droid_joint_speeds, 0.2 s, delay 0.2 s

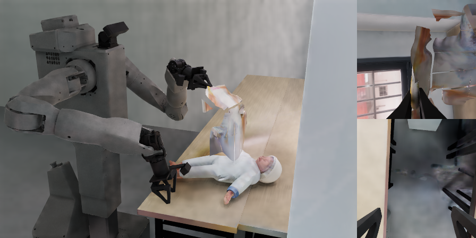R joints -98 -80 112 101 -114 -55 -26, 574 -468 141, 32 4 -95, 10 -100 0, 79. L joints 46 18 -37 -121 -60 30 67, 600 -59 438, 84 -47 -25, -25 7 -97, 9. Torso joints -397. Base. Head 0 52. Camera 1011 -1623 881, -31 89 -34, 94 33 0

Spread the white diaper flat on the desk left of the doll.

[0.00, 0.00, 0.00, 0.00, 0.00, 0.00, 0.00, 0.12, -0.04, 0.07, 0.11, 0.05, 0.14, -0.11, -0.05, 1.00, 0.000, 0.000, 0.000, 0.00, 0.00, 0.00]
